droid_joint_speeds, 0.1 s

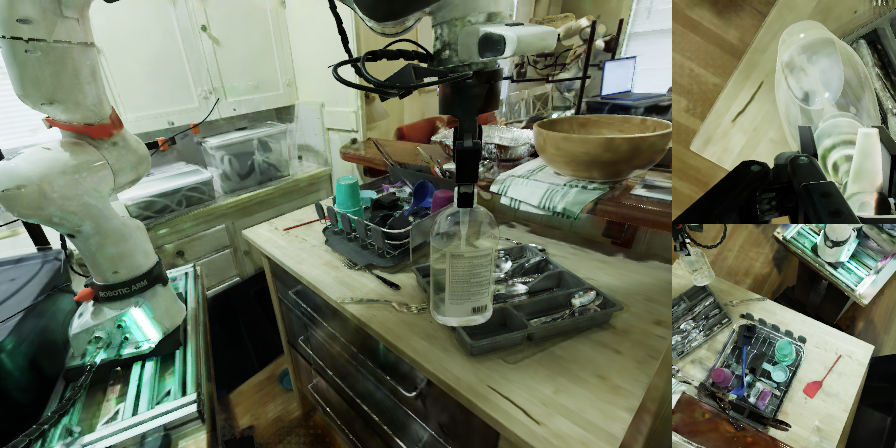R joints -32 11 0 -105 -1 118 10, 526 -323 307, 2 -2 -100, 66 75 0, 31. Camera 203 -671 490, 30 85 -43, 92 -38 -10

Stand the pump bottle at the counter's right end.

[-0.09, 0.36, -0.01, 0.51, 0.02, -0.16, -0.12, 1.00]
